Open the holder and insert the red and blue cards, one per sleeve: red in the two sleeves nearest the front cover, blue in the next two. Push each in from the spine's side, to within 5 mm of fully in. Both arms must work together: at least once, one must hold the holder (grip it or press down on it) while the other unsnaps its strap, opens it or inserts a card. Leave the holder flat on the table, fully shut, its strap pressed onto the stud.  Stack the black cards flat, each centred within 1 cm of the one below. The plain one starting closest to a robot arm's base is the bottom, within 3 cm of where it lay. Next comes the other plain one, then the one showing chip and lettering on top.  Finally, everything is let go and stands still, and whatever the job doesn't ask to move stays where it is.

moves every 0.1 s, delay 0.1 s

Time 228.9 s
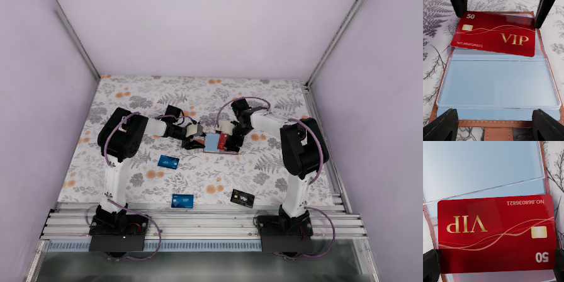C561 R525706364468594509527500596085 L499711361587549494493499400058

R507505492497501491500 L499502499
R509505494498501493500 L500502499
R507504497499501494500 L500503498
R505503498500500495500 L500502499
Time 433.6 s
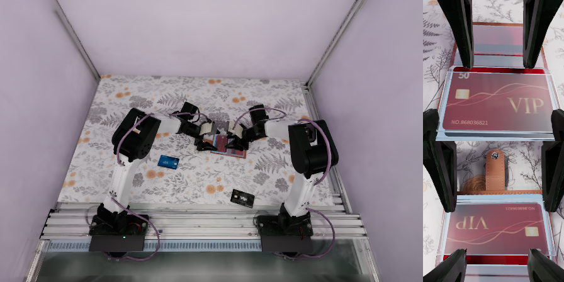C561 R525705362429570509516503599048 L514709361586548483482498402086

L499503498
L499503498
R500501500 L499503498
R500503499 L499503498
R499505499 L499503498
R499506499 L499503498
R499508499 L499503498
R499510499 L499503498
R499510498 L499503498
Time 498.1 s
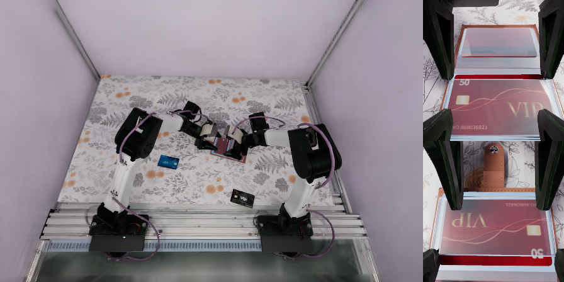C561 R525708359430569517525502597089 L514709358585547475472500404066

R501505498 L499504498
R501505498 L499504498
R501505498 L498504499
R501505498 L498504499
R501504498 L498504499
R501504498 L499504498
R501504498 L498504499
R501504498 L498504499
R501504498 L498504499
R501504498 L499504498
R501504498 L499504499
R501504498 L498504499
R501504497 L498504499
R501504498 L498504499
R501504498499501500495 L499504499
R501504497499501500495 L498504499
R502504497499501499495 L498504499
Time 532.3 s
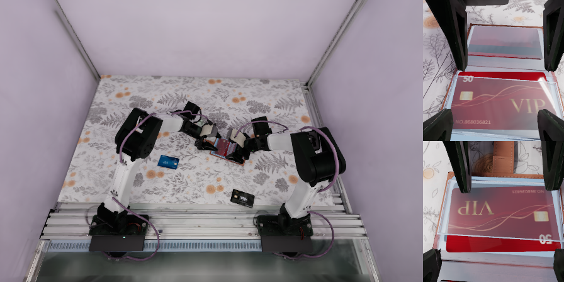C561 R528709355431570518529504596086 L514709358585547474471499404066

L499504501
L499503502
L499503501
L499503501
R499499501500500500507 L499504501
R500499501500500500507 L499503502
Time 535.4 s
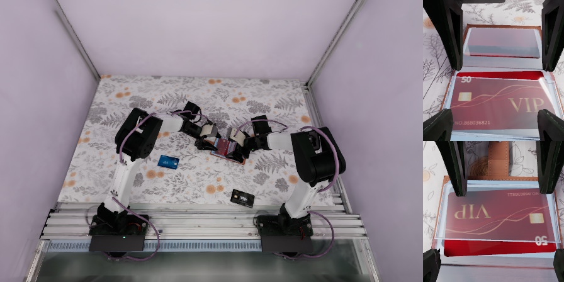C561 R527708356431570519529503596087 L514709358585547474471499404066

L499504501
L499504501
L499503501
L499503501
L499503501
L499504501
R500499502 L499504501
R501499503501499500500 L499504501
R501499503 L499503501
R500499503501497500500 L499504501
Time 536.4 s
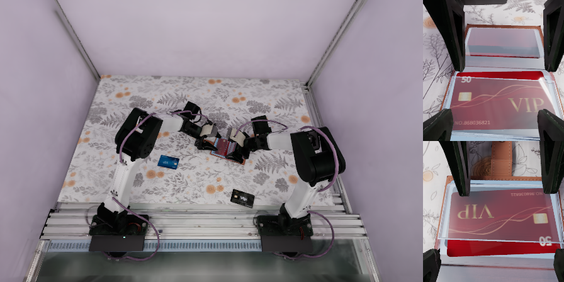C561 R527709355431570518528504596087 L514709358585547474471499404066

R501498504 L499504501
R501498504 L499504501
R501498504 L498504501
R501498504 L499504501
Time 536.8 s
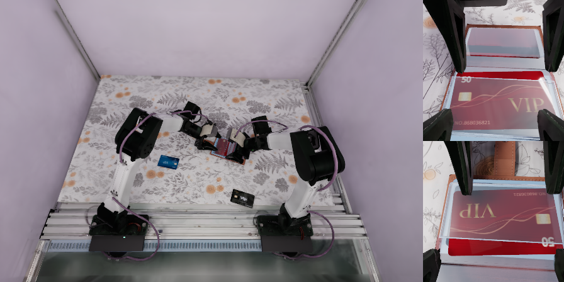C561 R527709355430569517527504596087 L514709358585547474471499404066

R501498505 L499504501
R500498504 L499503501
R500498504 L499504501
R500498503 L498503501
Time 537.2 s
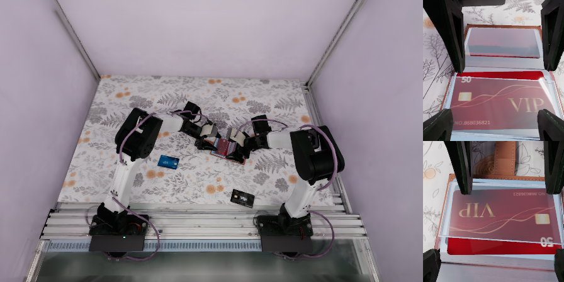C561 R527709355430570516526504597087 L514709358585547474471499404066

R500498503 L499504501
R500498503 L499504501
R500498503 L499503501
R500498503 L499503501
R500498503 L499503501
R500498503 L499504501
R500499503 L499504501
R500499503 L499503501
R500499503 L499504501
R500499503 L499504501
R500499503 L499503501
R500499503 L499504501
R500499503 L499504501
R501498502 L499503501
R502498502 L499503501
R502497502 L499503501
R503497502 L499503501
R503497501 L499504501
R503497502 L498504501
R503497502 L498504501
R503497502 L499503501
R503497501 L499503501
R503497501 L499503501
R502497502 L499504501
R502498502 L499503501
R501499502 L499504501
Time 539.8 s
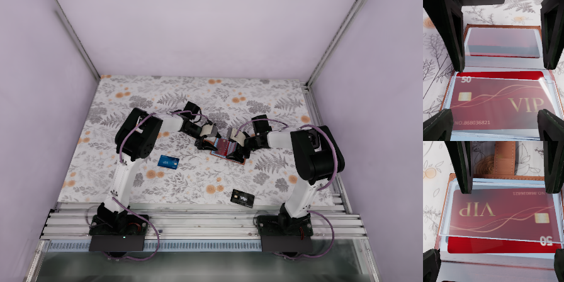C561 R528709355430570515525504597087 L514709358585547474471499404066

R500499502 L499504501
R500499502 L499503501
R500499502 L499503501
R500499502 L499504501
R500499502 L499504501
R500499502 L499503501
R500499502 L499503501
R500499502 L499503501
R500499502 L499504501
R500499502 L499504501
R500499502 L499504501
R500499502 L499503501
R500499502 L499503501
R499499501 L499504501
R499499501 L498503501
R499499502 L499503501
R499499501 L499504501
L499503501
L499503501
L499504501
L499503501
L499503501
L499504501
R499504493496499501500 L499504501
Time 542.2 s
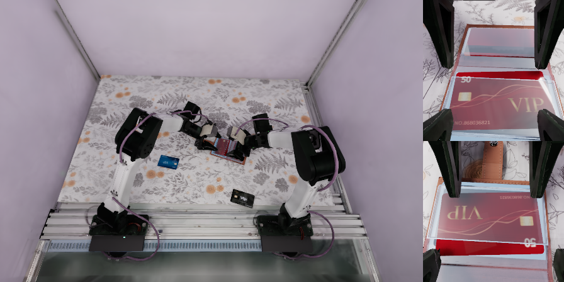C561 R528707359431569521527498596087 L514709358585547474471499404066

R500508486493499501500 L498504501
R500509484492499501500 L499504501
R500508485492499501500 L499503501
R500508485492499501500 L499504501
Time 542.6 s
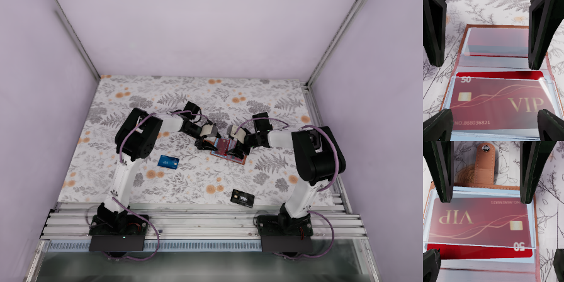C561 R528706360431569522527497596087 L514709358585547474471499404066

R500507487493499501500 L499504501
R499506490495499501500 L499503501
R500505492497499501500 L499504501
R500505495 L499503501
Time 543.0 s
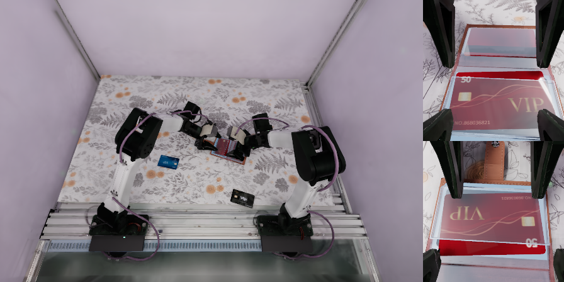C561 R528707357430570518526501596087 L514709358585547474471499404066

R500503497 L499503501
L499503501
L499504501
L499504501
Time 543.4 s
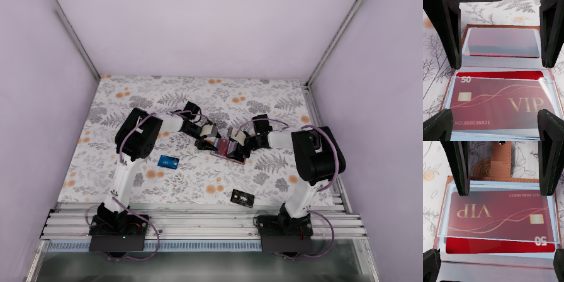C561 R528708356430569517526503597087 L514709358585547474471499404066

L499504501
L499503501
L499504501
L499504501
L499503501
L499503501
L499503501
L498504501
L498504501
L499504501
L499504501
L499503501
L499503501
L499504501
L499504501
R500501501 L499504501
L499504501
R500501502 L499503501
R500501502 L499504501
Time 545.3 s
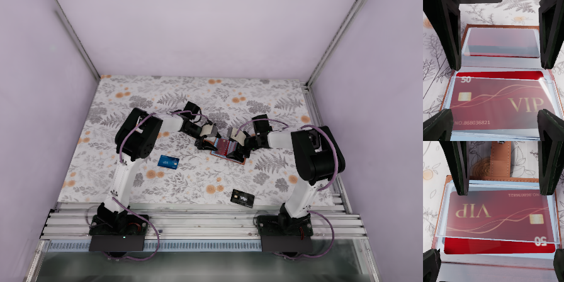C561 R528708356430569517526503597087 L514709358585547474471499404066

R500501502 L499503501
R500501502 L499503501
L499504501
L499504501
L499503501
L499503501
L499504501
L499504501
L499503501
L499504501
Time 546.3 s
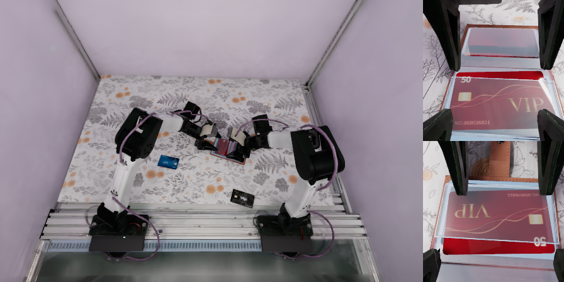C561 R528708356430569517526503597087 L514709358585547474471499404066

L499504501
L499503501
L499503501
L499503501
L499504501
L499504501
L498503501
L498503501
L499503501
L499504501
L499504501
L499503501
R500501500 L499503501
L499503501
R500502500 L499503501
R500502500 L499503501
R499501500 L499504501
R499501500 L499503501
R499501501 L499503501
R498501501 L499503501
R498501501 L499503501
R498501501 L499503501
R498501501 L499503501
R498501501 L499503501
R498501501 L499503501
R498501501 L499503501
R498501501 L499503501
R498501501 L499503501
R498501501 L499503501
R498501501 L499503501
R498501501 L499503501
R498501501 L499503501
R498501501 L499503501
R498501501 L499503501
R498501501 L499503501
R498501501 L499503501
R498501501 L499503501
R498501501 L499503501
R498500501 L499503501
R499499500 L499503501
R499498500 L499503501
R499497500 L499503501
R500497499 L499503501
R500496499 L498503501
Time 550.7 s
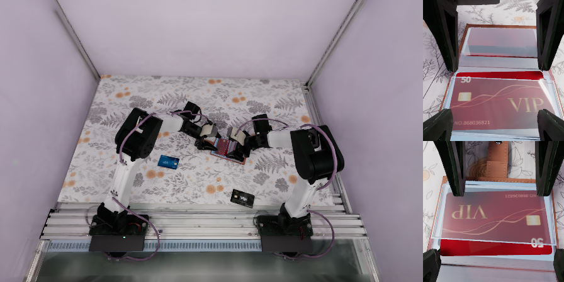C561 R528708357430569517526503596087 L514709358585547474471499404066

R500496499 L499503501
R500496499 L499504501
R500496499 L499503501
R500496499 L499503501
R499496499 L499503501
R498496499 L499503501
R498496499 L499503501
R497497499 L499504501
R497496499 L499503501
R498496499 L499503501
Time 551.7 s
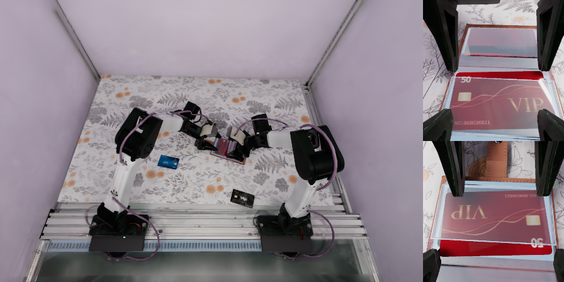C561 R528708357431570517527503596087 L514709358585547474471499404066

R498496499 L499504501
R498496499 L498503501
R498497499 L498503501
R498497499 L499503501
R498497499 L499503501
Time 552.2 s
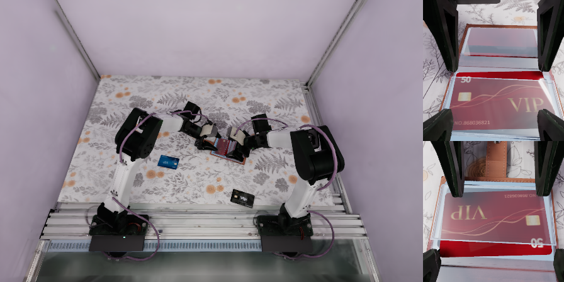C561 R528708357431570518527503596087 L514709358585547474471499404066

R498497499 L499503501
R498497499 L499504501
R498497499 L499503501
R498497499 L499503501
R498497499 L499503501
R498498499 L499503501
R499498500 L499503501
L499503501
